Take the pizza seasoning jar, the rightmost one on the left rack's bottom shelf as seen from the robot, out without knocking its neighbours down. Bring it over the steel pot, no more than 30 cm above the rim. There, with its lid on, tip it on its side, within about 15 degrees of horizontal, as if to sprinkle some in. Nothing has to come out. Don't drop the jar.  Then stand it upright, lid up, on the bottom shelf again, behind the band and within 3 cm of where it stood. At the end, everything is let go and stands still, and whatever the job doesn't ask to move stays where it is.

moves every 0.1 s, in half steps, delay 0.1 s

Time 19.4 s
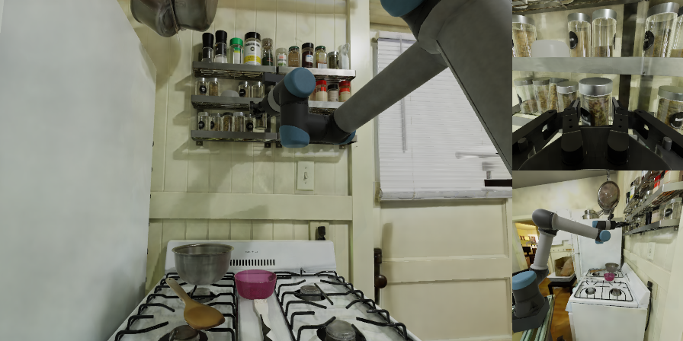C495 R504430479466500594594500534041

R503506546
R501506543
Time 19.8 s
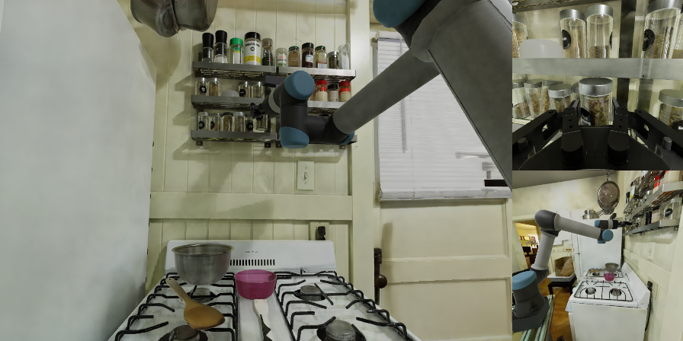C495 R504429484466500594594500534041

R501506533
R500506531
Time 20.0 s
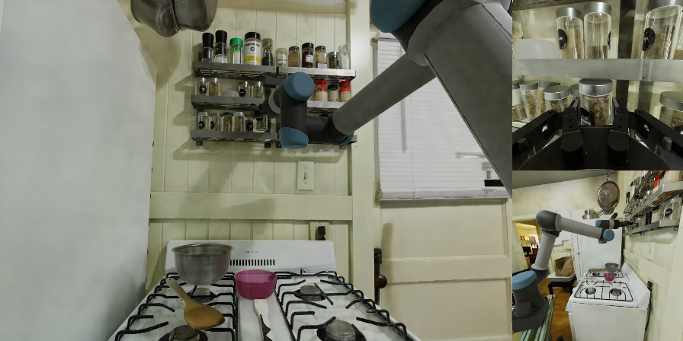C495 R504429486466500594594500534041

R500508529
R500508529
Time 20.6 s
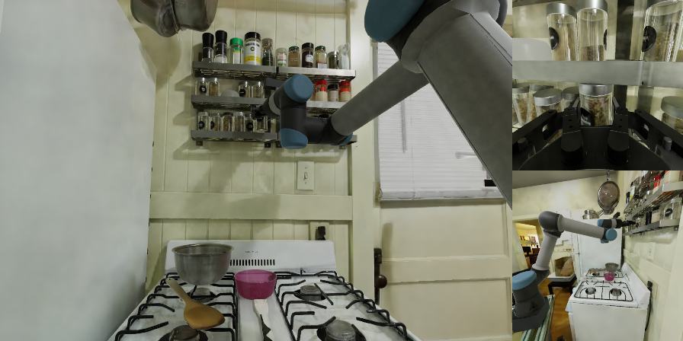C495 R505429490466500594594500534041

R499518512
R498520508
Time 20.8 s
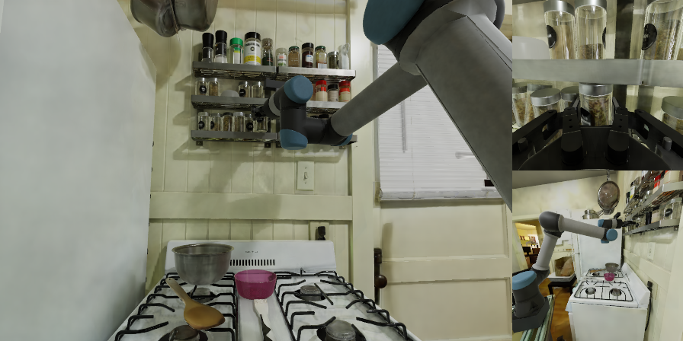C495 R505429491466500594594500534041

R499522506
R499522506
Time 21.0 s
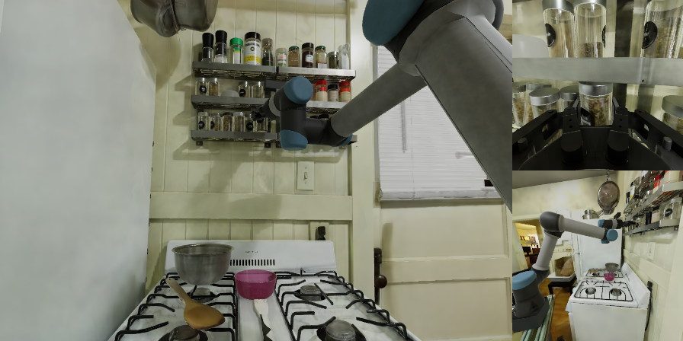C495 R505429491466500594594500534041

R499524506
R499524504
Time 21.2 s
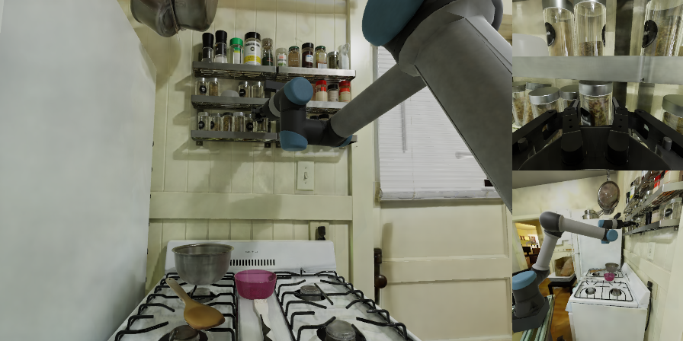C495 R505430491466499594594500534041

R497524504
R497522504
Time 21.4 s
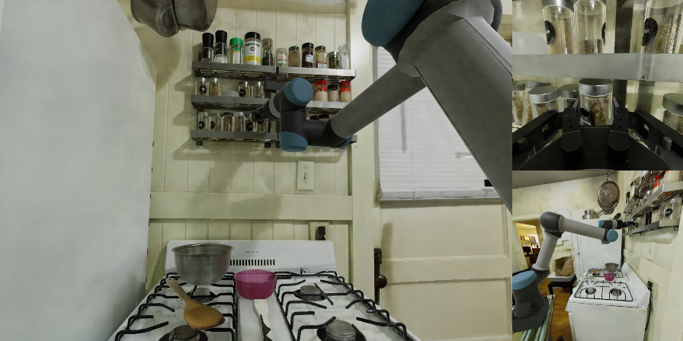C495 R505430491466499594594500534041

R497522504
R497522504
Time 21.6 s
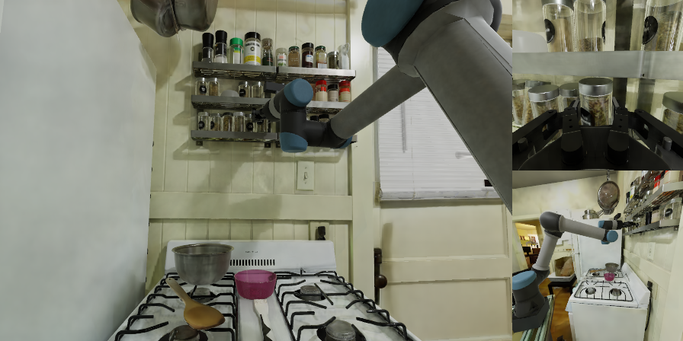C495 R505431491466499594594500534041

R497522504
R497524504
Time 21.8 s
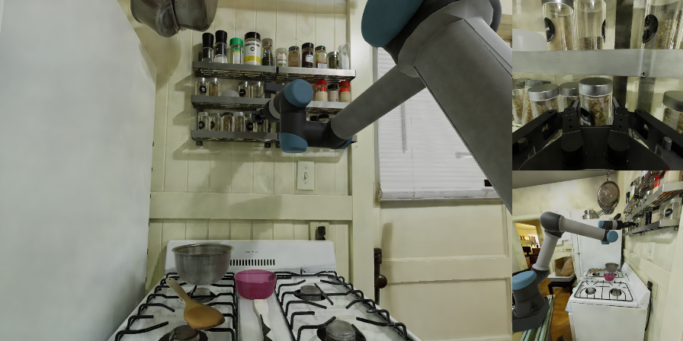C495 R505431491466499594594500534041

R497524504
R497524504
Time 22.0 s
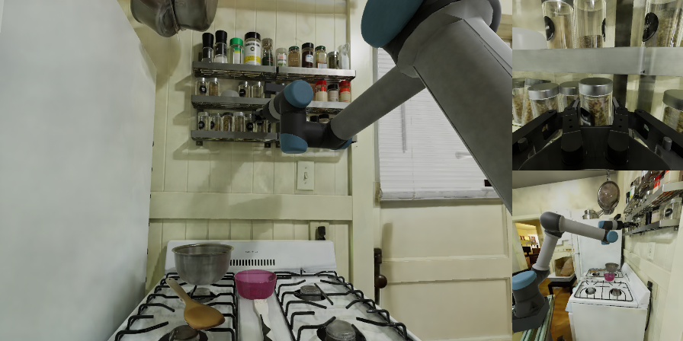C495 R505432491466499594594500534041

R497524504
R497524504
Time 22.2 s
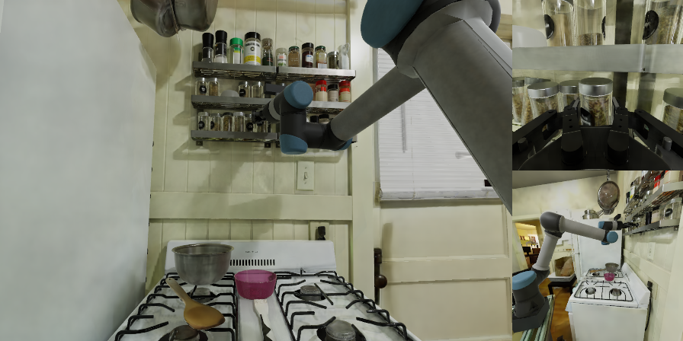C495 R505432491466499594594500534041

R497522504
R497520504
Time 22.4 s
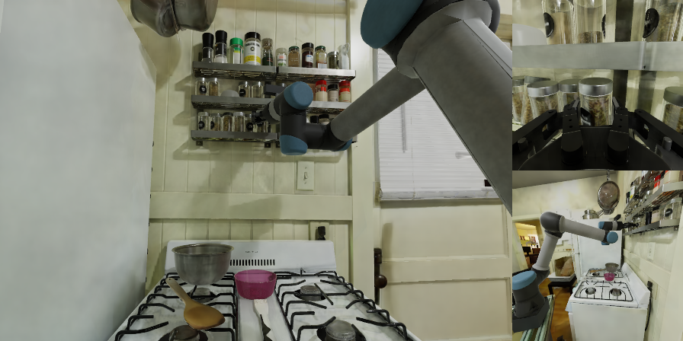C495 R505433491466499594594500534041

R497518504
R497518504
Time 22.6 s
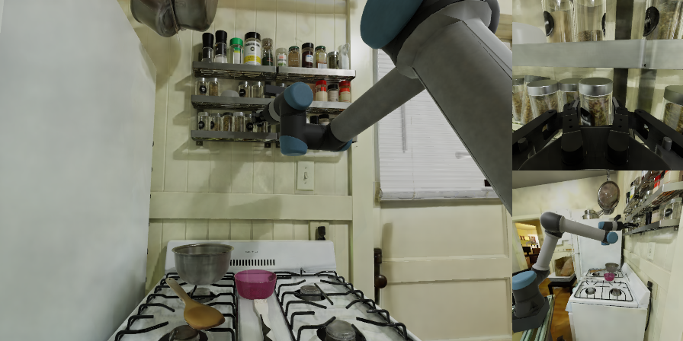C495 R505433491466499594594500534041

R500516502
R500512502
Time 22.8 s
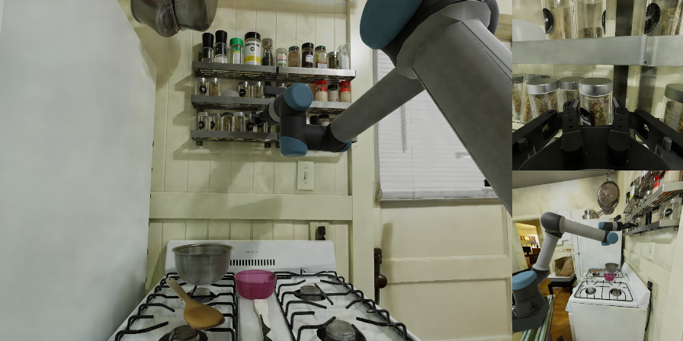C495 R505434491466500594594500534041

R500506500
hold
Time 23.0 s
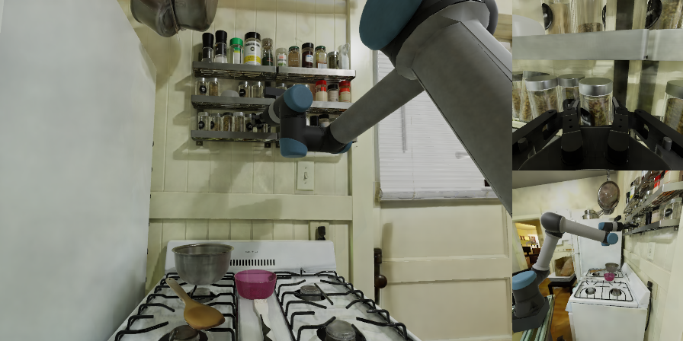C495 R505435491466500594594500534041

hold
hold
R500500500500500500522
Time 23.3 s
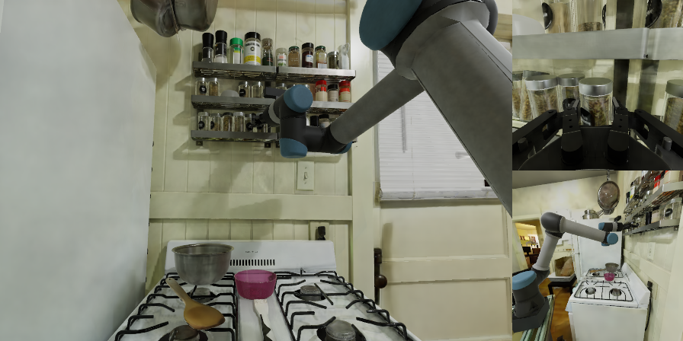C495 R505435491466500594594500534041

R500500500500500500522
R500500500500500500522
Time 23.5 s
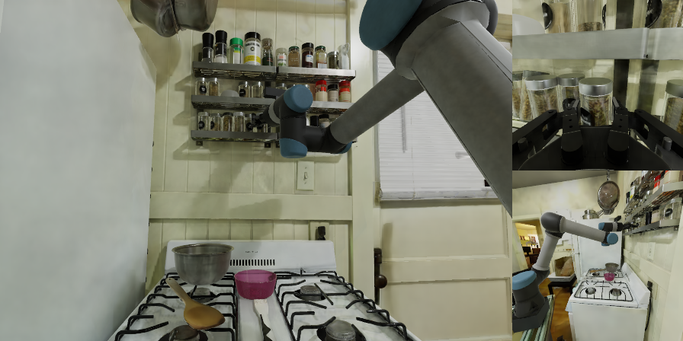C495 R505435491466500594594500534041

R500500500500500500522
R500500500500500500520
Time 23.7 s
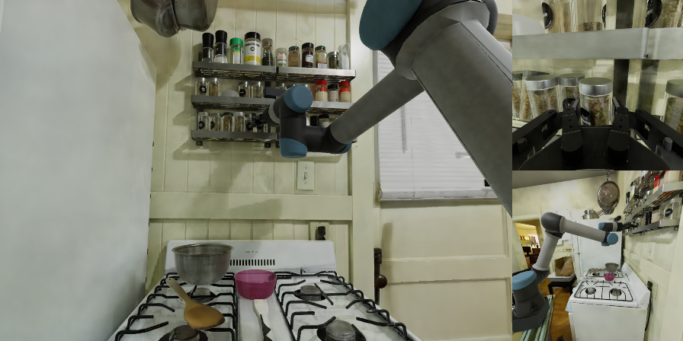C495 R505435491466500594594500534058

R500498500500500500505
hold
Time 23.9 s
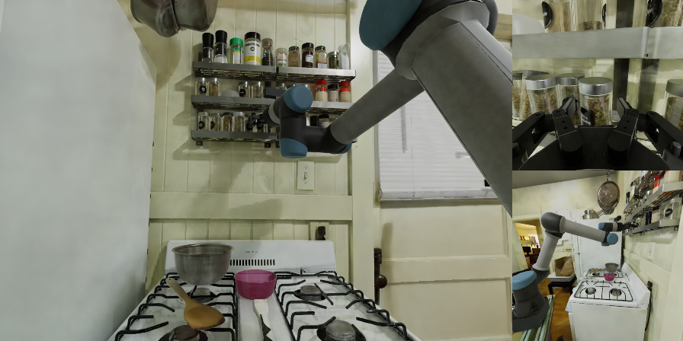C495 R505435491466500594594500534063

hold
R506496479
R524496435
R539496390
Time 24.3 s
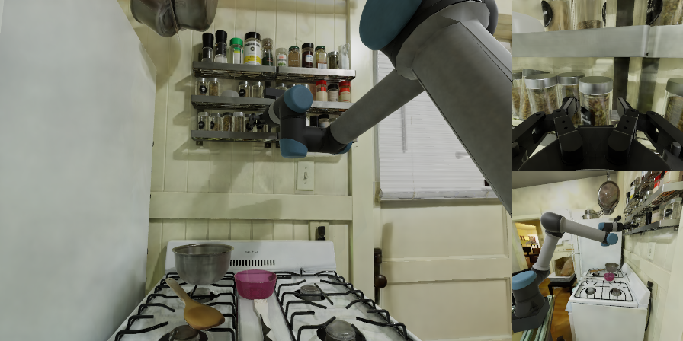C495 R505436490466501594594500534062

R544494376
R537494400
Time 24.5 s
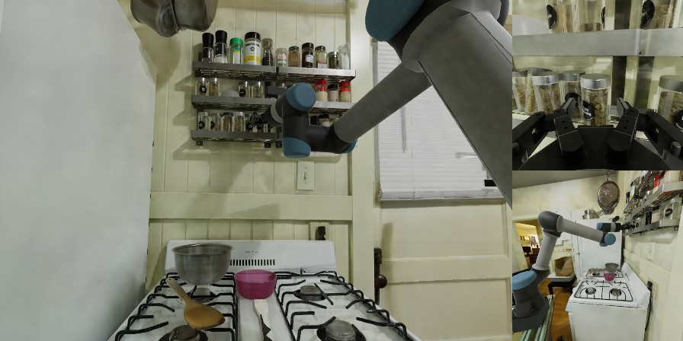C495 R507436484466501594594500534062

R525492430
R515492458
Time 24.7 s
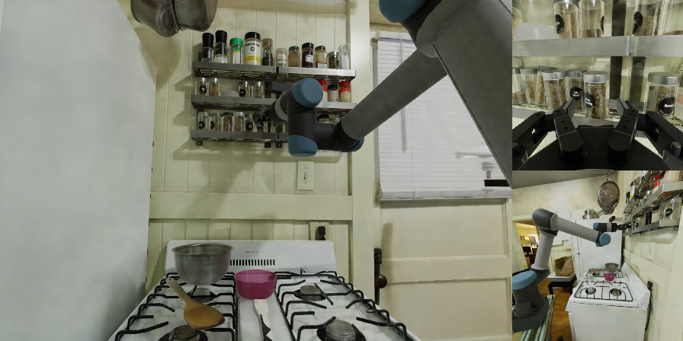C495 R510436478465501594594500535062

R509492477
R505490487
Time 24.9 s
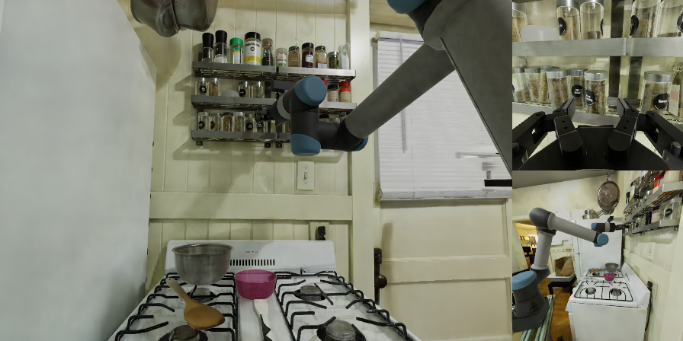C495 R510436476465501594594500535062

R502490492
R501492494
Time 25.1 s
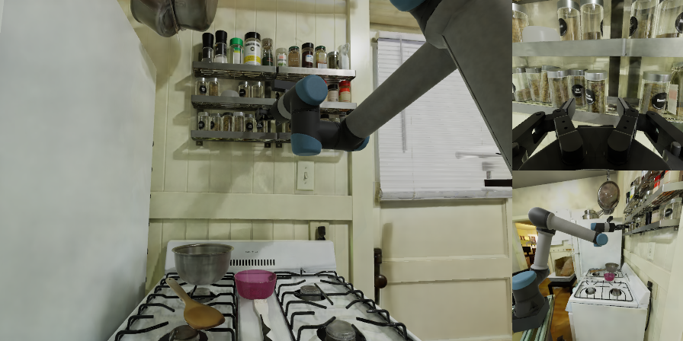C495 R510436475466501594594500534062

R501494496
R500496498
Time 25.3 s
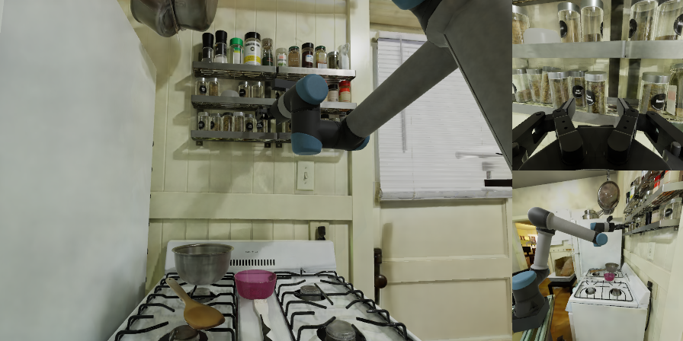C495 R511435475466500594594500534062

hold
hold
